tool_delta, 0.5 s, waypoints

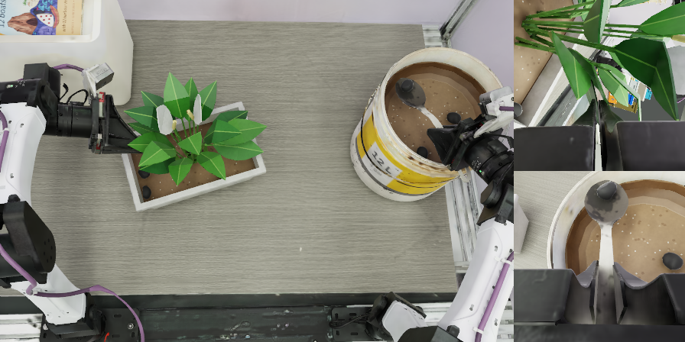R 365 769 336, -41 35 84, 91 10 40, 15. L -186 826 322, 93 37 9, 37 -93 -4, 0. Camera 1054, 4 95 31, 100 -4 0

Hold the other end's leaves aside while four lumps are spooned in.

R514466467495503498485 L500500500500500500500
